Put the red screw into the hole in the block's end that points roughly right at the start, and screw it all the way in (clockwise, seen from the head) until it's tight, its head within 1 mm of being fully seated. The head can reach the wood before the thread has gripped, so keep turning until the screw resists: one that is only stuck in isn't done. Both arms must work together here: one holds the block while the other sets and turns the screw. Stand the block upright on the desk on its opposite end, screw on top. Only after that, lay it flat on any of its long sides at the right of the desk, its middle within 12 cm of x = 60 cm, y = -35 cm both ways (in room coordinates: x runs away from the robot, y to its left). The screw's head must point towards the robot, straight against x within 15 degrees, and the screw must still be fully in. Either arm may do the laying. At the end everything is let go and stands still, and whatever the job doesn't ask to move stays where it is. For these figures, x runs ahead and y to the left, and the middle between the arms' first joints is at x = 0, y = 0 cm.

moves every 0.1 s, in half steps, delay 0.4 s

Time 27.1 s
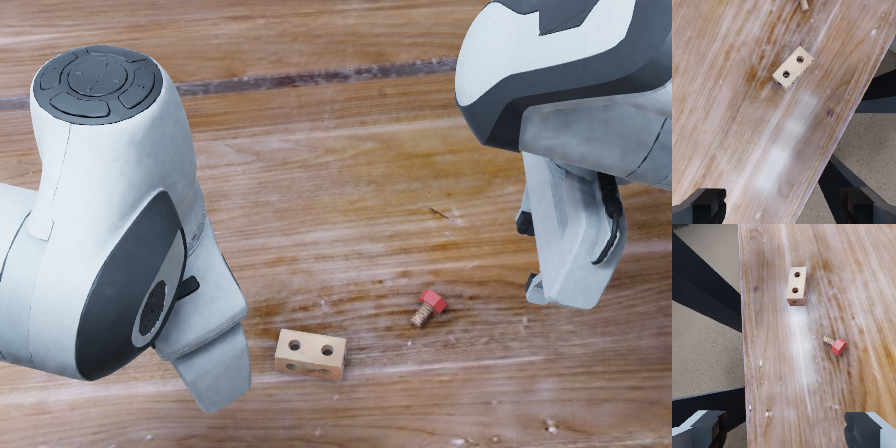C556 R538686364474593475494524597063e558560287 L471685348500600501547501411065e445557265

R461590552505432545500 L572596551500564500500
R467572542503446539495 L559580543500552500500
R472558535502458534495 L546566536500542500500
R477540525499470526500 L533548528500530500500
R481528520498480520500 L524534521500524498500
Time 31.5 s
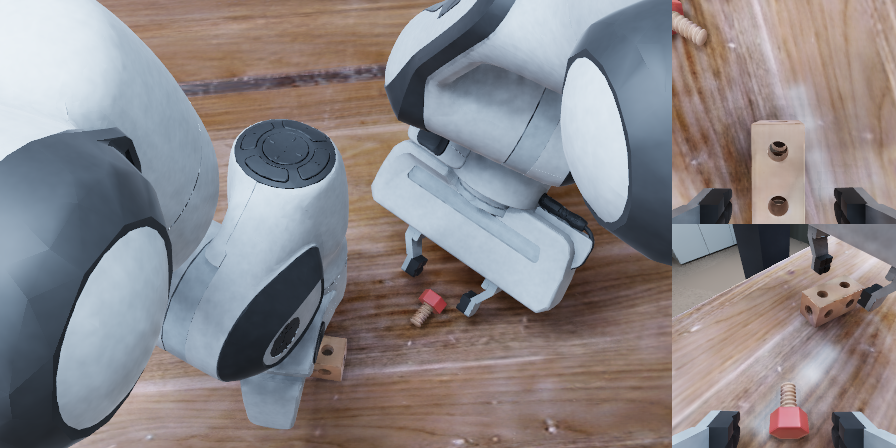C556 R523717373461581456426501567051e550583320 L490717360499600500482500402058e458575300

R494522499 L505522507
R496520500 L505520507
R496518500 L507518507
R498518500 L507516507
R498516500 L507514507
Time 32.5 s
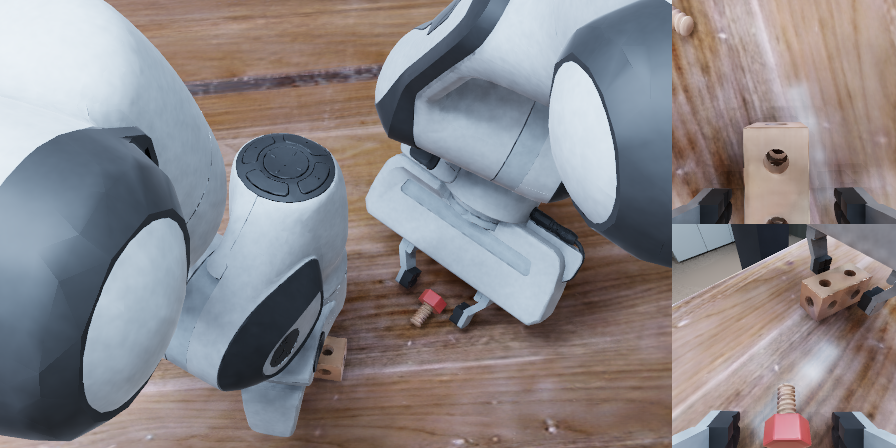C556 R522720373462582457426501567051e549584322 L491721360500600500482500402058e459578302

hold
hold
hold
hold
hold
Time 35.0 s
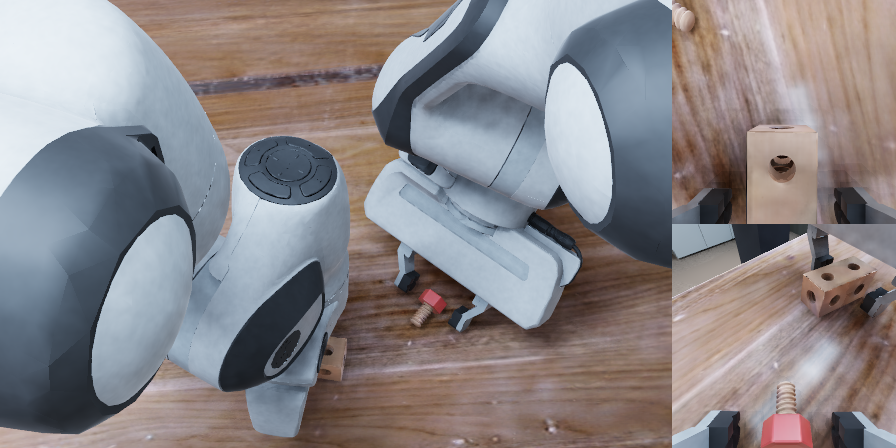C556 R522721373462582457426501567051e549585322 L491722360500600500483500401058e459579303

R500500498500500500477 L500500502500502498472
R500500498500500500477 L500500502500502498472
R500476498 L502480502
R498452498 L502460500
R489414505504514486490 L500438514498496484490
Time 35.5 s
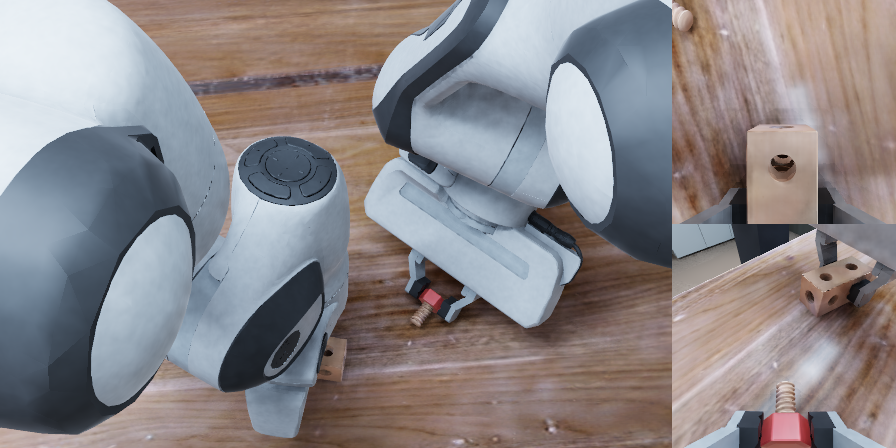C556 R522721373462582457426500567025e549584321 L491722360500600500483500401029e459578303

R481382508507528473490 L499422524496490467490
R471370511511544457490 L493426537494486451490
R463372510517552444490 L487438545493484443490
R459380509521556440490 L486456547494482437490
R459390507525560441490 L494470548494482435490
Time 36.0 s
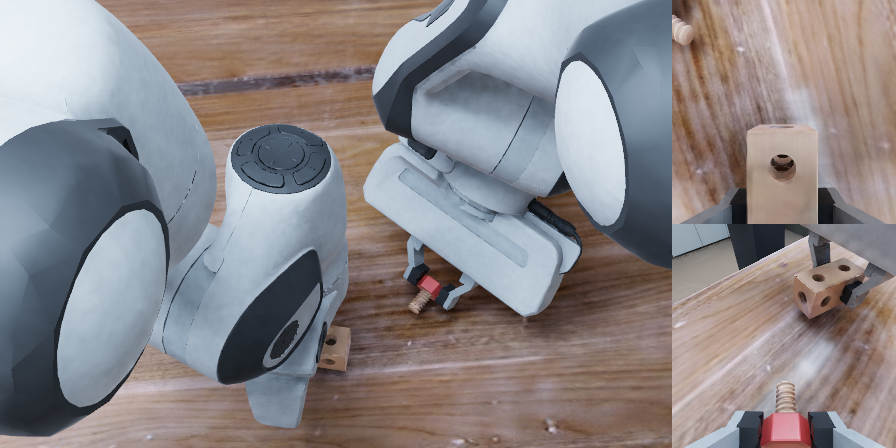C556 R520711376462585463432502573025e548579315 L493714364511599501485503401029e451576302

R461398509529564445490 L506480549492482431490
R464402514531566447490 L516484554493482427490
R460430511530560455490 L523486559495482429490
R452454510527552463490 L525486559494482433490e328628538
R457494505519534476490 L526490553495486441490e351626530
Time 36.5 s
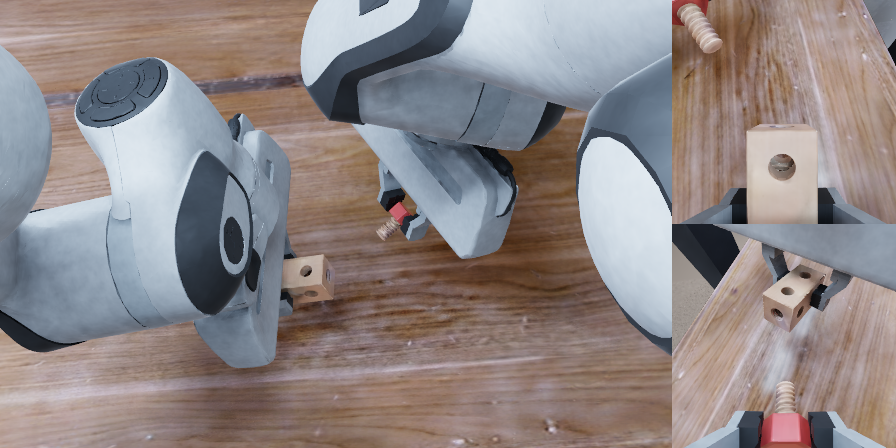C556 R512691381482597482460509591025e546568301 L488704371541591502496504400029e429576302

R464522502512520485490 L527492546494490449490
R477532503507510491490 L526498535495492461490
R487534508505506493490 L527500527496496469490
R493528509505504493490 L526502517496498479490e454568515
R495520509505502493490 L523502513498500484490e464554512
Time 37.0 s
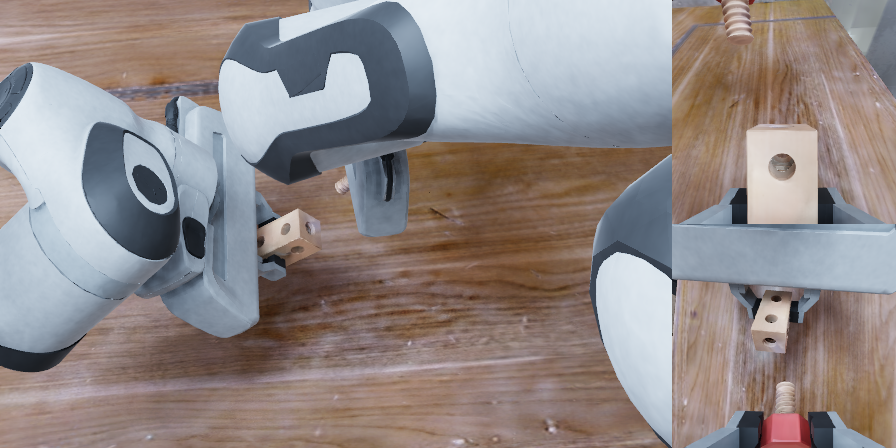C556 R503681381498600498489502599024e543564293 L487700379569572507508502400029e405589305

R495514509505502493490 L519502510495500487490
R493510509505502495490 L517502508493496489490
R493510509505502495490 L517502508493496491490
R495510509505502495490 L517502506493498491490
R495510509505500495490 L513504506495498491490
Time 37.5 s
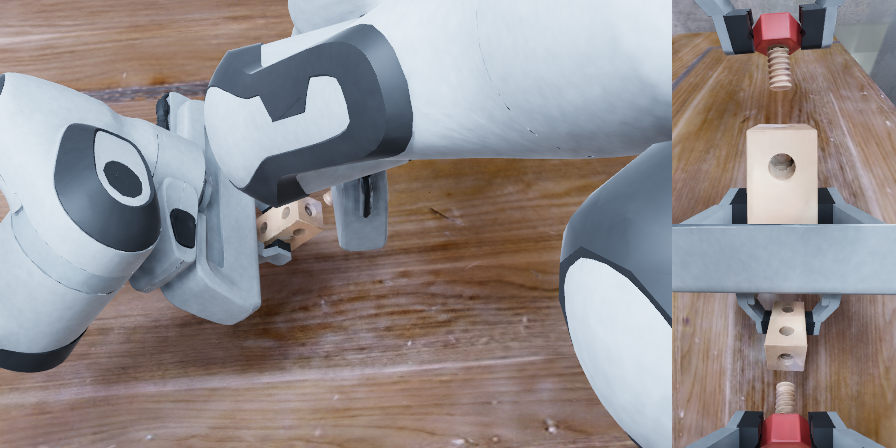C556 R502684381499600498490502599024e542565294 L489700380574567508508503400029e397596306

R497508508 L509506505495498493490
R497504508 L506504503
R499502506
R502498504
hold
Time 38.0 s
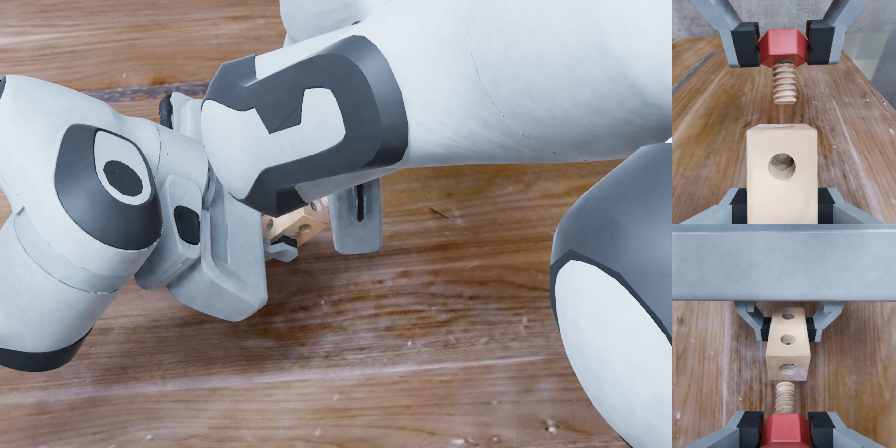C556 R502685382501600500491500600025e541565294 L490700381576565508510501400029e396599307

L496498498
L496498498
L496498498
L496498498
L496498498
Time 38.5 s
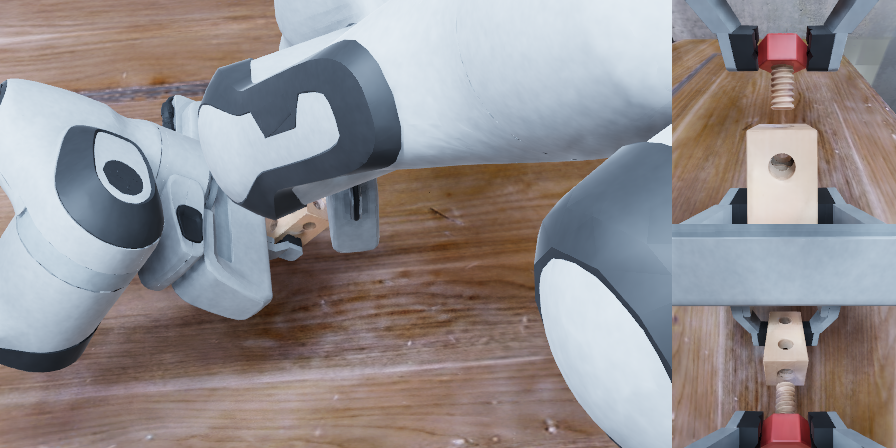C556 R502685383502600501491500600025e540566295 L491701382577563507510499401029e395601307

L496500498
L496500498
L498500496
L498500496
L498502496
L500502496
L500502496
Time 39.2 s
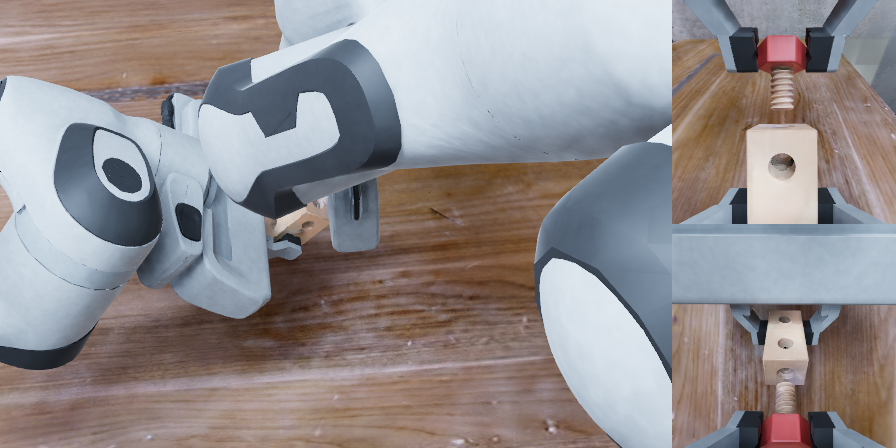C556 R502685383502600501491500600025e540566295 L491700382577564507510499400030e395600307

L500502496
hold
hold
hold
hold
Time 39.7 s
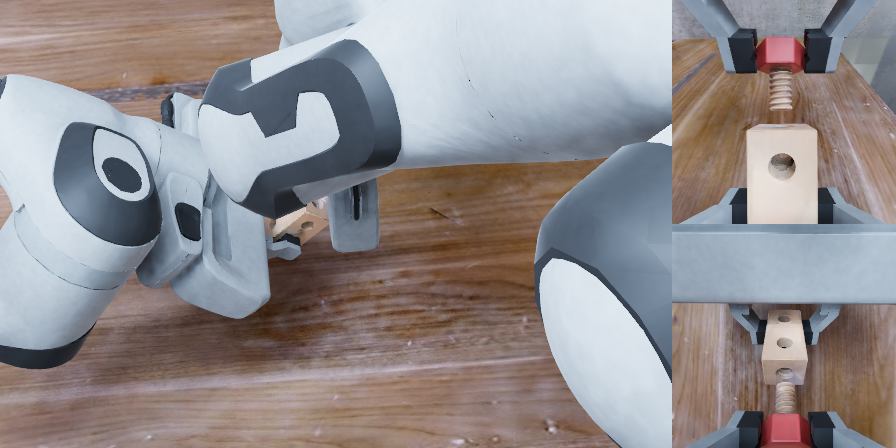C556 R502685383502600501491500600025e540566295 L491700382577564507510499400030e395600307

hold
R496500498498500498490
R495502495498500496490
R492504497
R490508499
R490510501
R492512501
R492514503498506498490
R492516503498506498490
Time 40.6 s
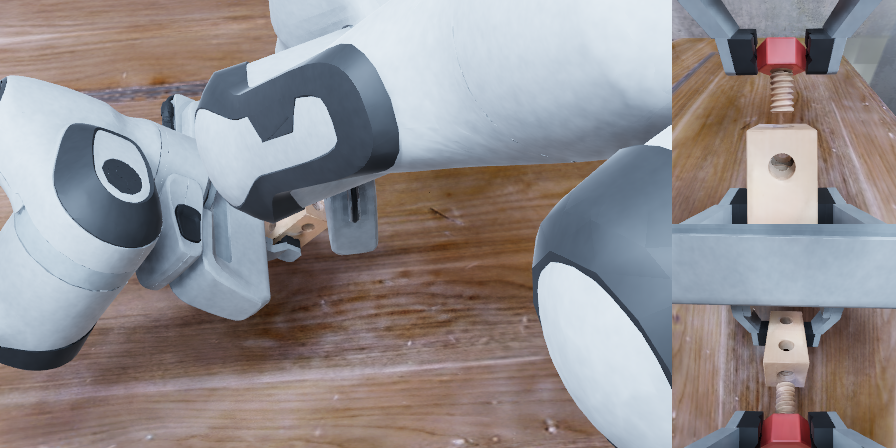C556 R501686382503600500489500599025e540566295 L491700381576564507510499400030e396599307

R494516503
R493514505
R493512505
R493510505
R493510505
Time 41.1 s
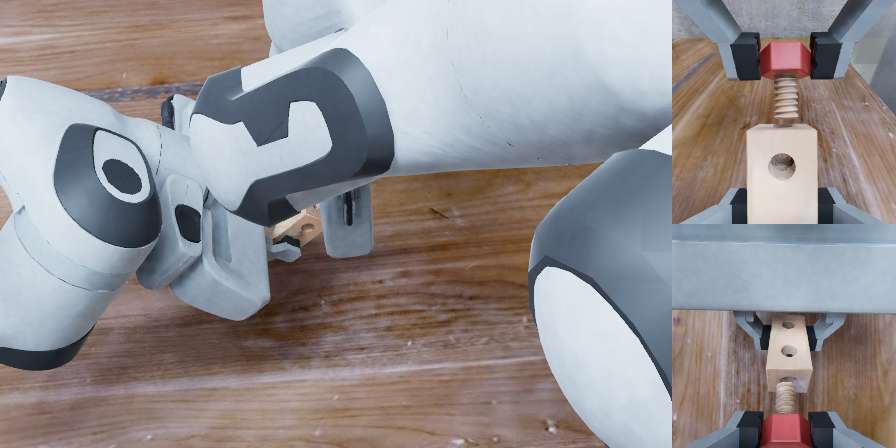C556 R500686381503600500489500599025e540566295 L491700381576564507510499400030e396600307

R493510507
R495508507
R495504505
R498502504
hold
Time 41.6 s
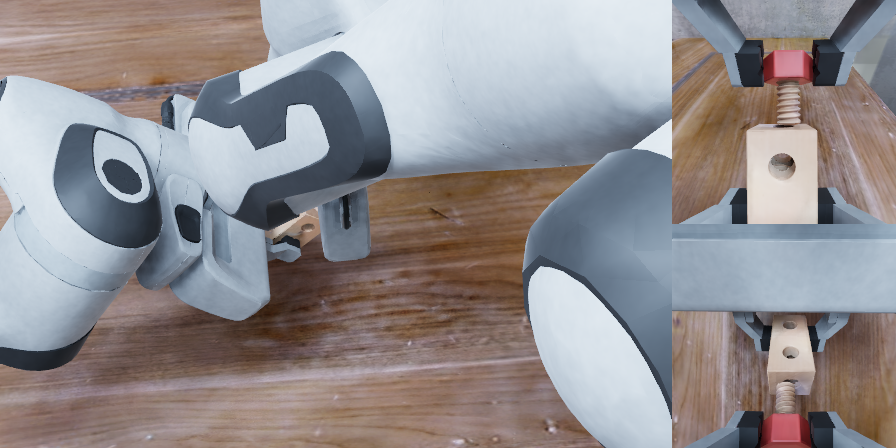C556 R500687381504600500491501600025e539567295 L490700381576564507510499400030e395600307

hold
L504498498
L504498498
L504498498
hold
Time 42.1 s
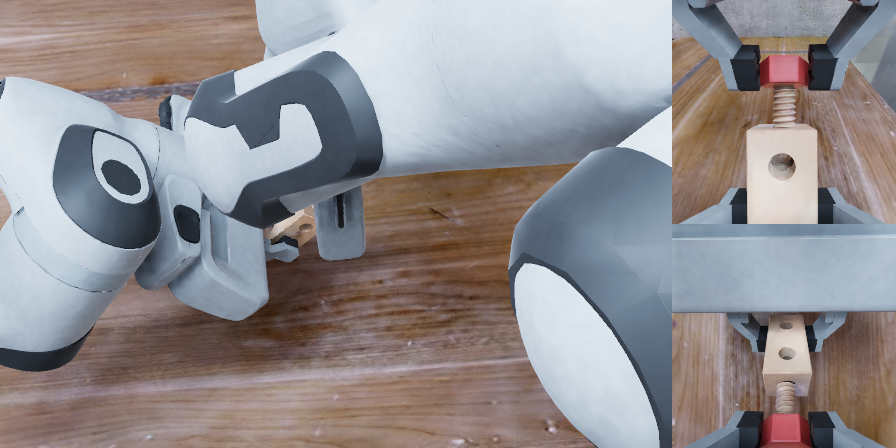C556 R499687382504600500492501600025e538567296 L490701381576564507510499401030e395600307

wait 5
R504496502 L496504502
R504496502 L496504502
R504496502 L496504502
R502496500 L496504502
R502496500 L496504502
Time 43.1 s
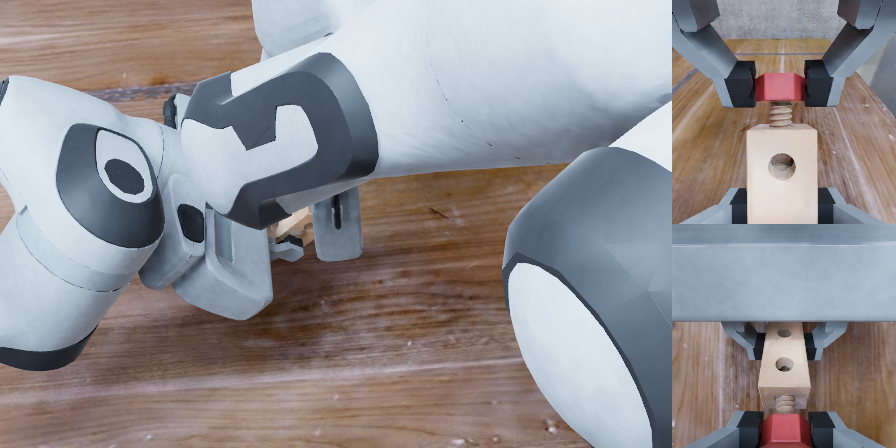C556 R499688382504600499491501600025e538567296 L491700381576564507510499400030e396599307

R500500500500500502490 L496504502
R498504498499500506490 L496504502
R494508499
R492510499
R492512499
R492512499
R492512499500498504523
R492512499500498504523
R492512499500498504522
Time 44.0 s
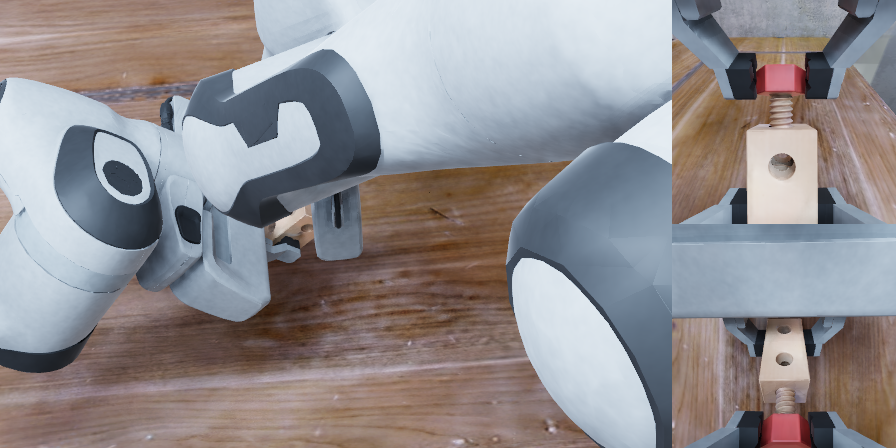C556 R499688382504600499492501600025e538568296 L490700381576564507510499401030e395600307

R492510499
R494508499
R496504500
hold
hold
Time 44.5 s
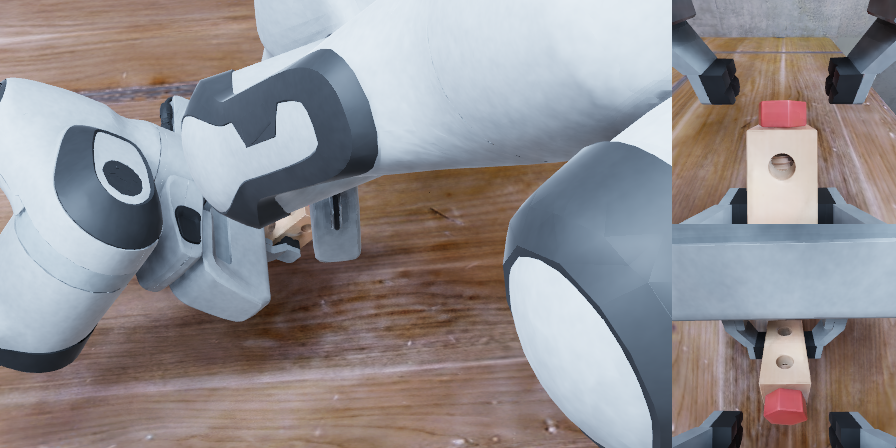C556 R498689382502600499492502600047e538568297 L490700381576564507510499401030e395600307

hold
R500498498497508506500
R500498498495514511500
R500498498491524521500
R502498498487530527500
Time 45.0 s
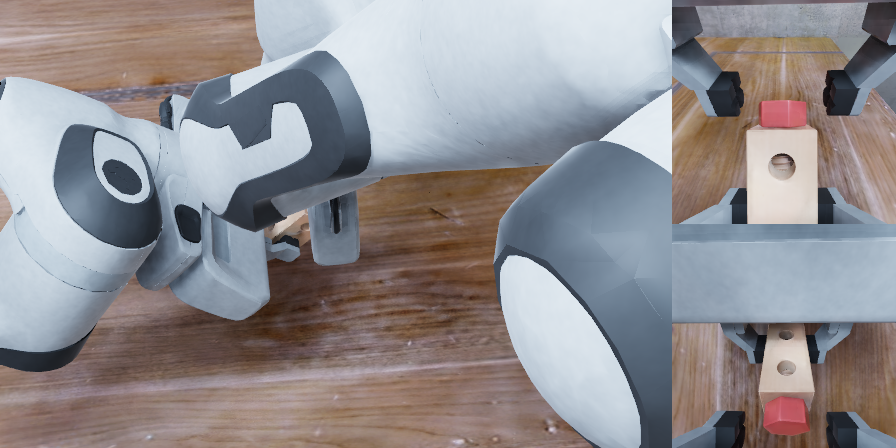C556 R498690382502600499491501600045e538568297 L490700382576564507510499401030e395600307

R504498498486534531500
R506498499484534530500
R504498497484534532500
R503498492484536532500
R501500488482536532500
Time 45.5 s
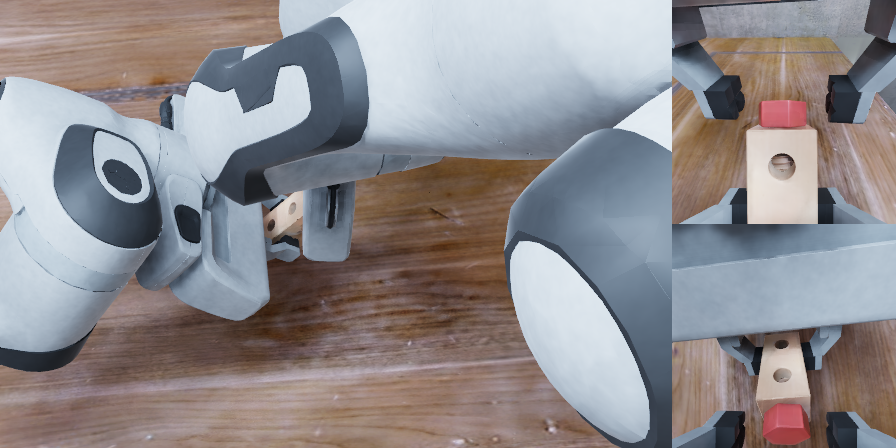C556 R497690382488599494505507600045e539568298 L490700381576564507510499401030e395600307

R502500486480534532500
R502500484480534532500
R502498484480534532500
R502498484480534534500
R502498484480534534500
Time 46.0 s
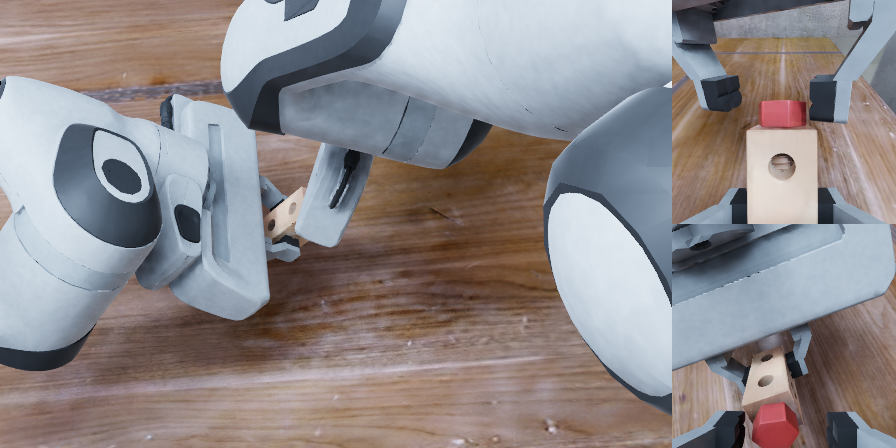C556 R497690384465593492526518595045e543568301 L490700381576564507510499400030e396600307

R502498484480528530500
R502498484483524526500
R500498484486516518500
R498496484490510515500
R498496482493504509500
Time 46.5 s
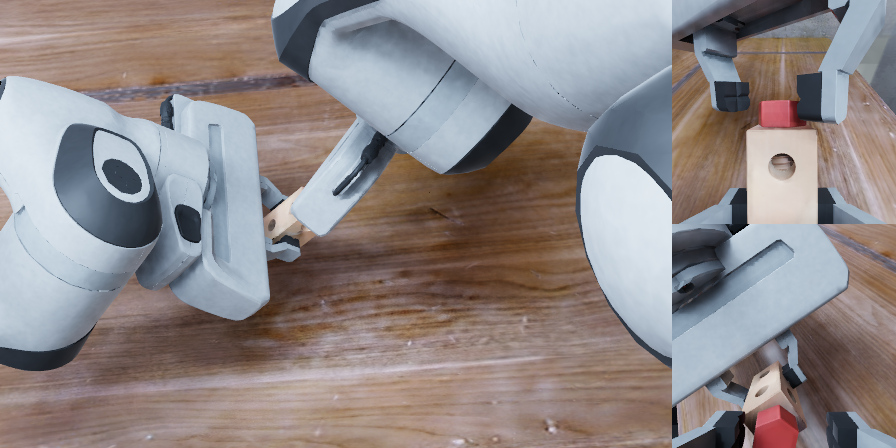C556 R497690384443582494543536583045e546569303 L490700381576564507510499400030e396600307

R498496482493500507500
R500498482493498505500
R500498482496498503500
R502498486
R501496490
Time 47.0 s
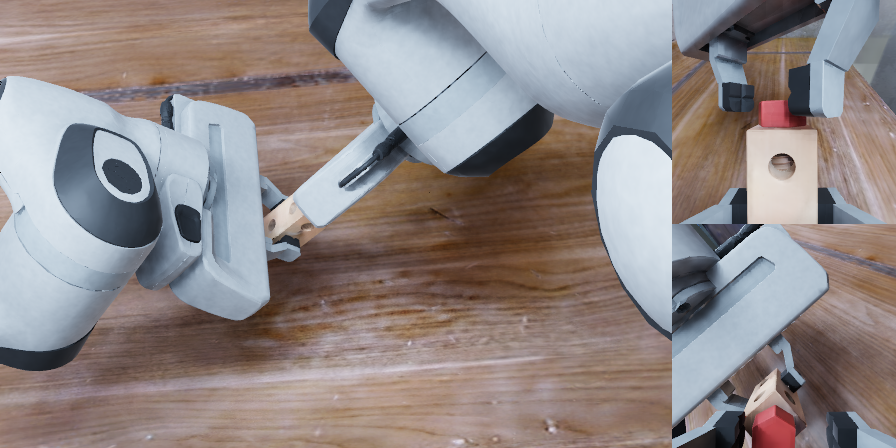C556 R497690384438578496546541579045e547569303 L490700381576564507510499400030e396600307

R501494492
R500492496
R502492498
R502492498
R502494498
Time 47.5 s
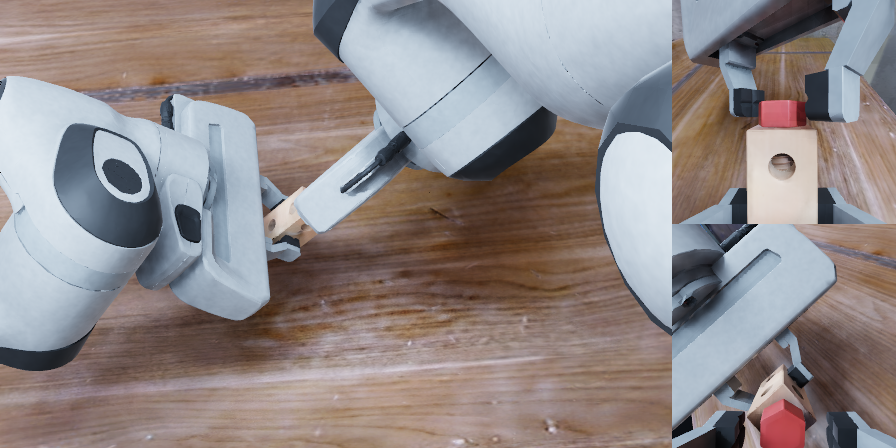C556 R497690382437577494545543578045e547569303 L490700381576564507510499400030e396600307

hold
hold
hold
hold
hold
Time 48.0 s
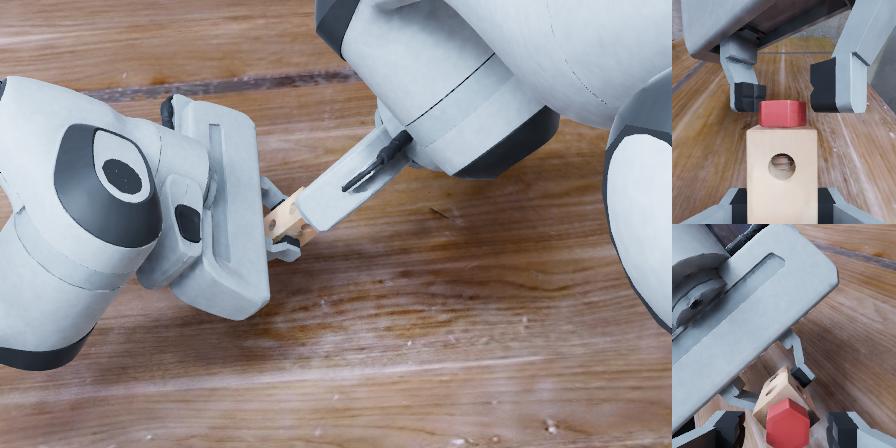C556 R497689382436577494545543578045e548568303 L491700381576564507510499400030e395600307

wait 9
R500504502496502500495
R500506502494506501495
R500506502494506501491
R498506502496504502491
R498504502496504500491
R496504502496504500491
R496504502496504500491
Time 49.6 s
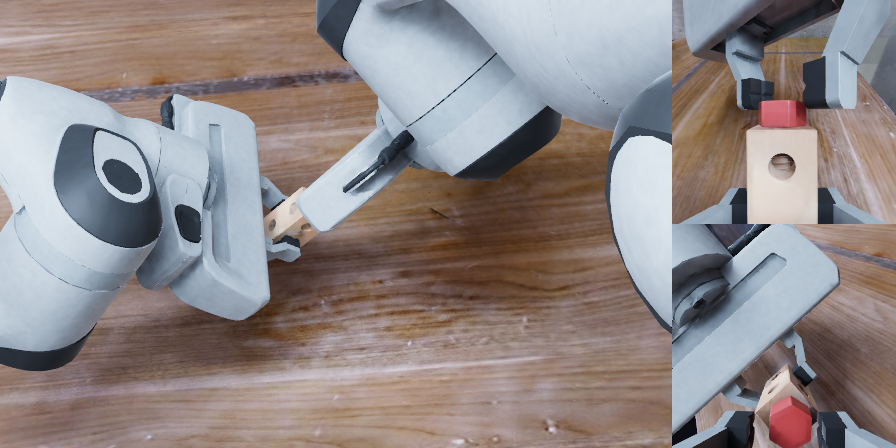C556 R497689382436577494545544578037e548568303 L491700381576564507510499400030e395600307

R496504502498502500491
R496504503498500500495
R496502503500500500495
R496504503494508499495
R494504503488514499506
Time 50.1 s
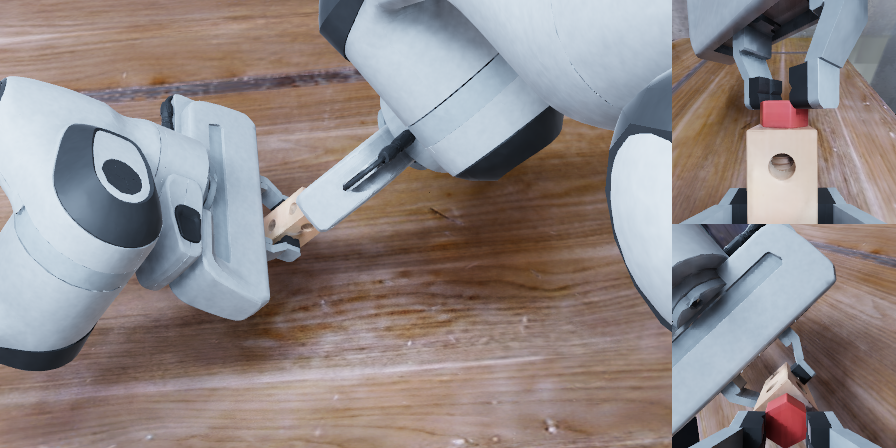C556 R497689382436577494547545576022e548568303 L490700381576564507510499400030e395600307

R496504503478526497500
R496504503472532497500
R496504503468538496500 L502498500
R496504502468540496500 L502496500
R498504502466540496500 L504496500
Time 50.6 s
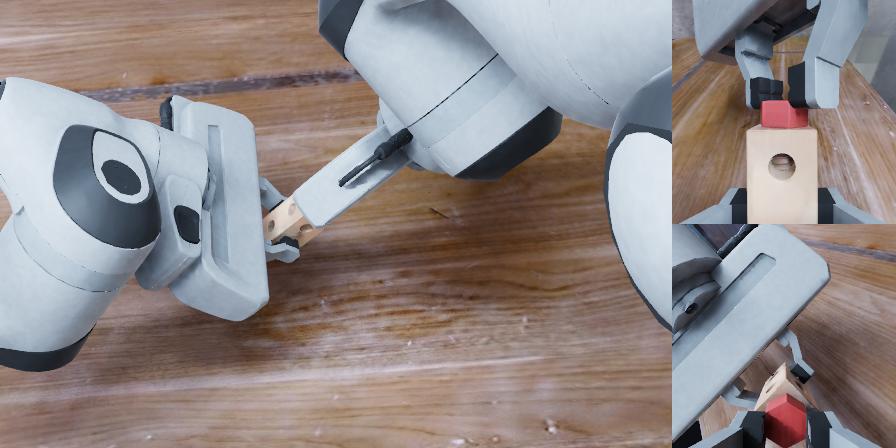C556 R497690382436577493553550568022e548568303 L490701381576564507510499400030e395600307

R498504502466540496500 L504496500
R498504502468538496500 L504496498
R498504502470534496500 L504496498
R498504502472532497500 L504496498
R498504502474532497500 L504496498
